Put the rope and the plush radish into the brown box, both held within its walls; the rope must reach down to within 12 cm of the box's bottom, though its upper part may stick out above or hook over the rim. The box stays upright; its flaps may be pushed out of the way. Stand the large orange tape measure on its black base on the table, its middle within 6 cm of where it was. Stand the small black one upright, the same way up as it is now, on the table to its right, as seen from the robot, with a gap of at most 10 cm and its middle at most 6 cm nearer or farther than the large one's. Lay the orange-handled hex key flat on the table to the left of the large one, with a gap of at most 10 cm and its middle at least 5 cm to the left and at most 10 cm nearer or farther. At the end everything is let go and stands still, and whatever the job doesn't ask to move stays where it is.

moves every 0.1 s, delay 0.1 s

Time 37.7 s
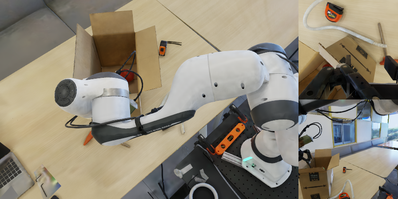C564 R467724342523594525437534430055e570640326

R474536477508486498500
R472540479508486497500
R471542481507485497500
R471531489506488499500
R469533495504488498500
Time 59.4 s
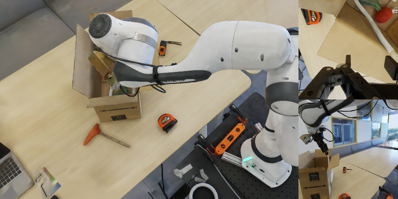C564 R488712392514596523439490579056e588631334

R546505503486500514500
R541508508487500514500
R536510512488500515500
R529510512490500513500
R529512519490500514500
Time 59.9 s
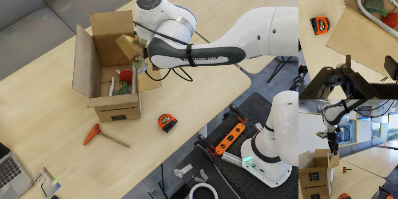C564 R502717398496600507445492583056e607627336

R527512522490500514500
R526513523491501515500
R525515527491501515500
R523517528491501516500
R520517527492501516500
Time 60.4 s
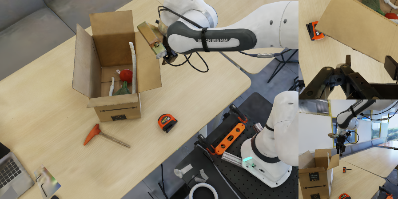C564 R511723408478598496451493587056e613626338

R517520528492502516500
R514523528492502517500
R509522526494501515500
R506528527494502515500
R502532527494502516500
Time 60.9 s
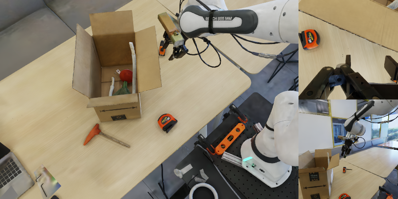C564 R518732419457589487459493591056e612627341

R499528522496501513500
R496532522496502515500
R491534520494502517500
R485535518492502520500
R482535517491501521500
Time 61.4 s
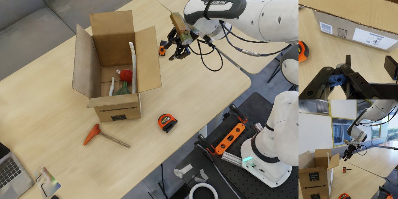C564 R518744426436576484468493595056e600630345

R473527513490500522500
R464519509490499522500
R457506501490498520500
R453495496489497518500e474520523
R458481494493496513500
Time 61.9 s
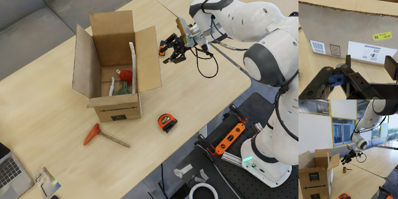C564 R509752428419555480475499597056e586636352

R465470494496496509500
R474461495498497506500
R479454495498497505500
R481453493498497504500
R482454491498497503500
